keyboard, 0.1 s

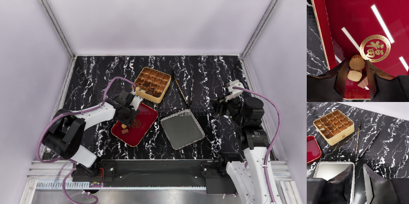R 263 691 432, -41 25 88, 91 0 42, 22. L -137 914 431, 21 92 32, 83 0 -55, 33. Camera 938, 0 86 52, 100 0 0

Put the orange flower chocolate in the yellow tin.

R> x1 L> x12
